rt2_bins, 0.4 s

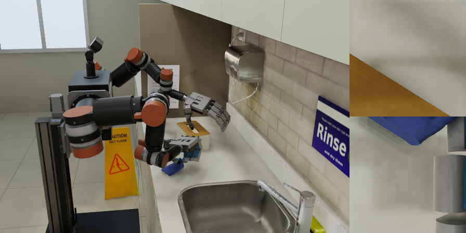R 419 -239 37, 5 -1 -100, -91 -40 -4, 0, tips -97 -79 124, -87 -93 123, -50 -87 90, -26 -103 88. L 578 33 117, 18 35 -92, 97 -21 11, 144, tips -104 36 147, -158 206 126, -126 220 127, -95 235 127. Camera 173 -1768 840, 13 93 -34, 99 -14 0

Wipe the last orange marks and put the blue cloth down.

0 125 148 142 127 99 182 255 128 128 128 128 128 128 128 128 128 128 128 128 128 128 128 128 128 128 1 128 128 128 128 128 128 128 128 128 128 128 128
